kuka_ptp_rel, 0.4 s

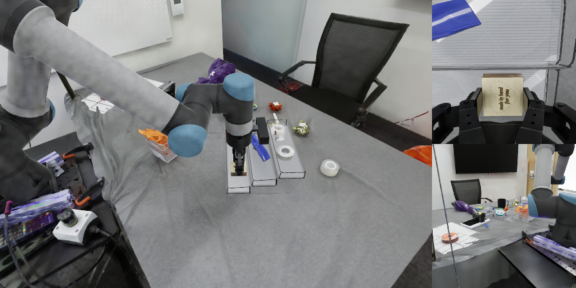R joints -222 -51 91 -130 -90 -5, 586 -346 60, 0 0 -100, -60 -80 0, 47. Camera 264 -727 611, 40 62 -67, 81 -58 -6

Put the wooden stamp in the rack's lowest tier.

PTP_REL {A1 0.06, A2 0.49, A3 0.08, A4 -0.57, A5 0.00, A6 0.06}
GRIP(6.4)
